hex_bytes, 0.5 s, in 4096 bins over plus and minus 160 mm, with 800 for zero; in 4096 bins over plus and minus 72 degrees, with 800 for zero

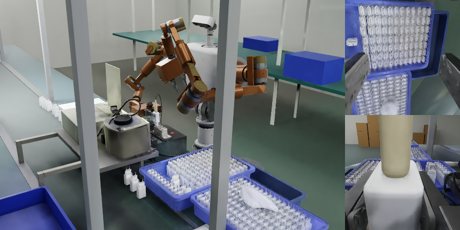R -93 709 1948, 56 0 -83, -83 -1 -56, 23. L 37 455 1631, 26 94 22, 77 -34 54, 46. Camera 933, 0 34 94, 100 0 0

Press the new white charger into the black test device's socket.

7C78088017FF806802D9680080080080080080074D
